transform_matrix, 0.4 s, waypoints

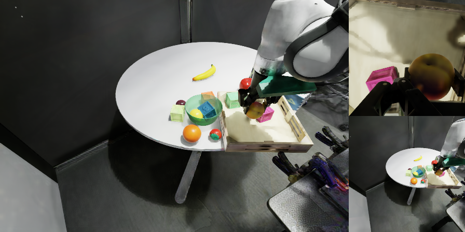R 434 113 118, 0 -1 -100, 43 90 0, 57. Camera 158 535 556, 65 -26 -71, -45 -89 -8
matrix: -0.903 0.430 0.004 0.434 0.430 0.903 -0.007 0.113 -0.007 -0.004 -1.000 0.118; gripper: 0.057

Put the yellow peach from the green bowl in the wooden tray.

matrix: -0.899 0.438 0.001 0.436 0.438 0.899 0.000 0.112 0.000 0.001 -1.000 0.069; gripper: 0.017
